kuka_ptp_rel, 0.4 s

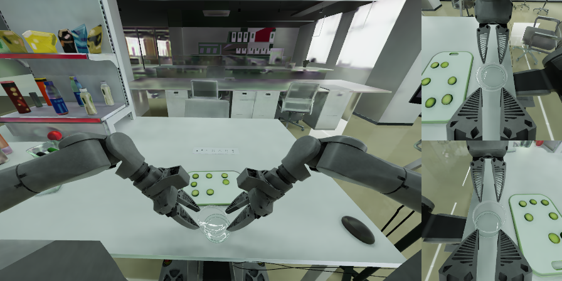R joints -65 -64 -31 -141 20 -57 59, 83 -47 57, 1 56 -83, 100 -2 0, 54. L joints 71 69 23 -140 -23 51 -60, 84 72 66, 2 -57 -82, -100 -2 -1, 53. Base. Camera -240 26 557, 86 -1 -50, -1 -100 1

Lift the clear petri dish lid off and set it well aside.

R: PTP_REL {A1 10.49, A2 11.35, A3 -12.41, A4 1.88, A5 -5.78, A6 -9.41, A7 -0.92}
R: GRIP(53.3)
L: PTP_REL {A1 8.76, A2 8.24, A3 -9.15, A4 7.60, A5 -3.81, A6 -13.41, A7 -1.97}
L: GRIP(54.2)
